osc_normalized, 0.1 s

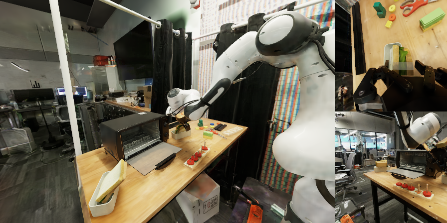R 617 -179 95, 25 -57 -78, -88 21 -43, 70. Camera 91 458 421, 72 -65 -24, -68 -73 -4

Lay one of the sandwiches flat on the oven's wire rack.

[-0.002, 0.000, -0.001, 0.000, 0.000, 0.000, 0.25]
